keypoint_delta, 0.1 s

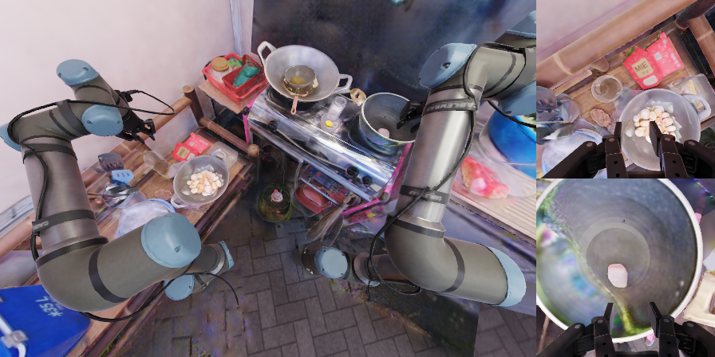R 531 465 410, -1 100 6, 96 3 -28, 48. L -483 621 431, -4 100 8, 89 0 45, 38. Camera 984, 5 92 39, 100 -5 0

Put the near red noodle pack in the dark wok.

R501498497506499501497499502 L500500500504500502496500498
